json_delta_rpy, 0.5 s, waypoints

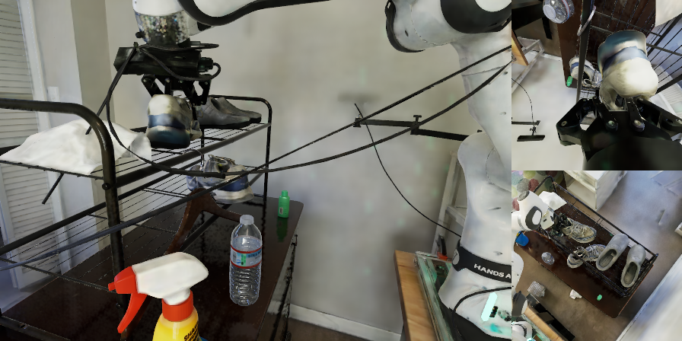R 661 143 382, 15 -50 -85, 95 30 -2, 41. Camera 293 682 443, 33 -90 -28, -93 -35 5

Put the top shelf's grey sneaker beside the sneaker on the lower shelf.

{"arm": {"position": {"x": -6.9, "y": 4.8, "z": 7.1}, "rotation": {"roll": -0.1, "pitch": -0.9, "yaw": -1.3}, "grip": 0.48}}
